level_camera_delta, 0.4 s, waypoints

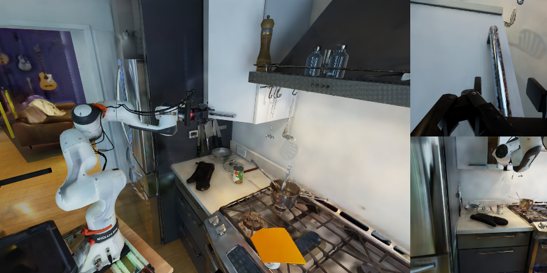R 49 329 1174, 99 6 10, -5 99 -11, 58. Camera 867, 0 38 93, 100 0 0

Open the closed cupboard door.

R427487512500501500501
